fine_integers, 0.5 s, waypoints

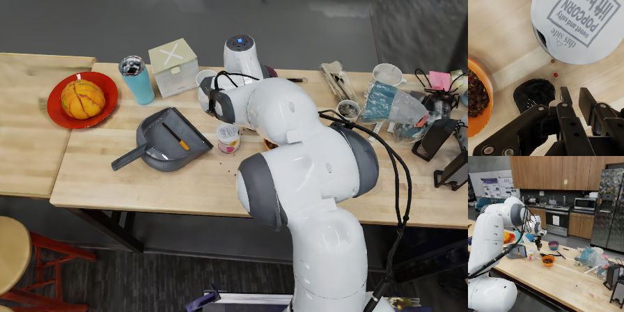R 646 158 79, 1 -1 -100, 58 82 0, 17. Camera 24 171 1027, 45 1 -90, -1 -100 -1
64574,15820,7919,9456,29830,-73,1726

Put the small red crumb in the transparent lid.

66620,15804,6213,20517,23724,-20,1764
